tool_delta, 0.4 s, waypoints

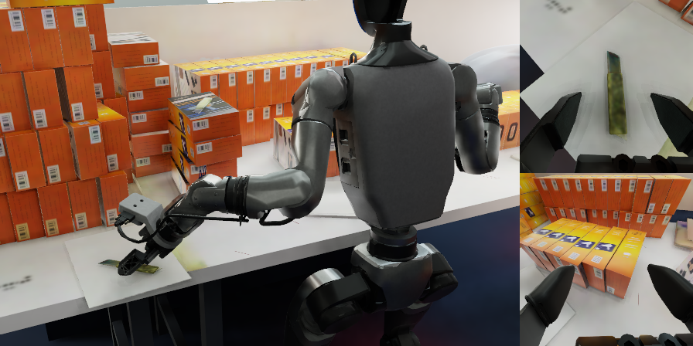R 399 353 1244, -67 28 69, 73 6 68, 82. L -220 509 791, -65 72 26, 36 -1 93, 81. Camera 538, 0 40 92, 100 0 0

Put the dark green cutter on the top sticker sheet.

R500500500500500500501 L488501512503499497460
